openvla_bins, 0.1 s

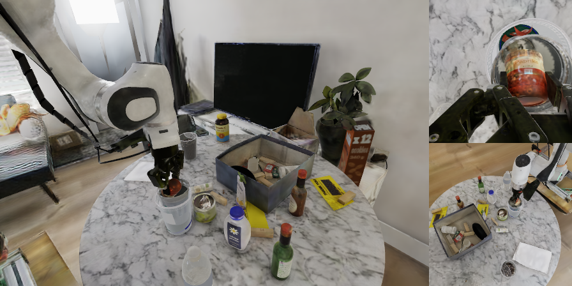R -129 129 621, 5 89 45, 42 -43 80, 45. Camera 578, -6 -88 -48

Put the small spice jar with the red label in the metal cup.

129 130 129 128 128 128 13
